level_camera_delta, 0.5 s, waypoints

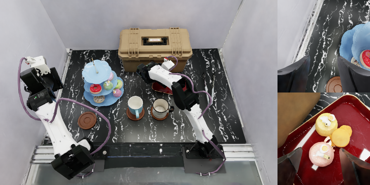R 154 876 622, 74 44 51, 57 -2 -82, 67. L -427 662 458, -27 48 84, 95 -1 31, 49. Camera 947, -2 86 51, 100 3 0

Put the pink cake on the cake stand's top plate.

R500543500499500501501 L500500500500500500501
